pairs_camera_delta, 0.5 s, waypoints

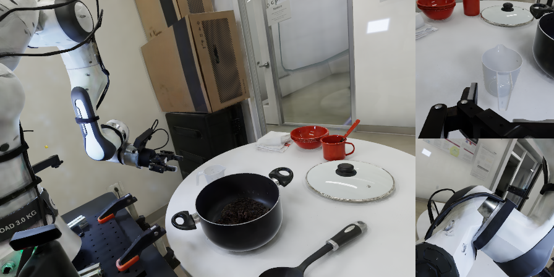R -108 102 859, 98 17 -7, -13 35 -93, 88. Camera 470, -24 -92 -31

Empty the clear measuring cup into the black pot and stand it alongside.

done
